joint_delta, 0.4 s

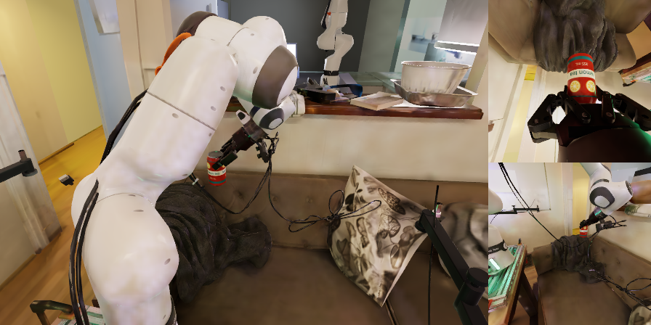R joints -41 36 36 -100 25 109 -125, 591 54 615, -18 72 -67, -97 -26 -1, 66. Camera -282 -255 1072, 87 20 -44, 23 -97 0

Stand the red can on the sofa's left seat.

R463546450434418491353460
